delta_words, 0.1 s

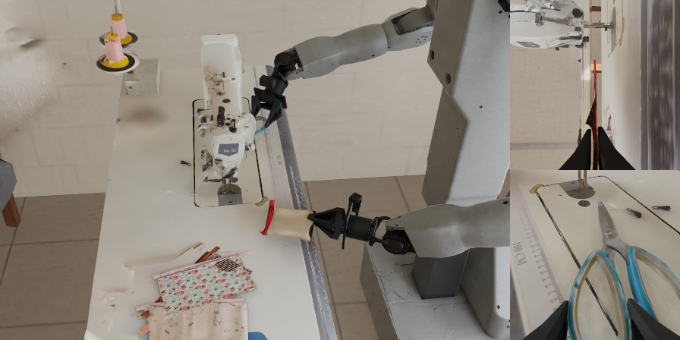R 14 1083 1566, -39 43 -81, -91 -5 41, 46. L 143 1083 1147, -94 2 33, 2 100 0, 6. Base. Camera 1129, 0 63 78, 100 0 0

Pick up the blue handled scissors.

R right 14 near 21 tipaway 1 ccw 1 tipleft 3 close 16 L left 7 up 4 near 24 ccw 1 tipright 1 close 6 B500500500
